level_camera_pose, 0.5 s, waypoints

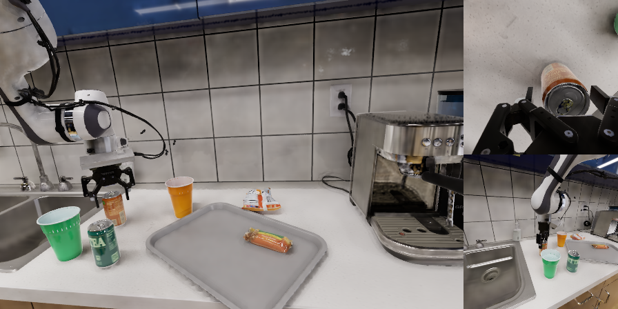R -401 321 715, 0 100 -1, -86 0 -52, 82. Camera 395, -2 26 97, 100 7 0
R400580429500600499414500448082

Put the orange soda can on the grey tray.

R400580429500600499414500448029
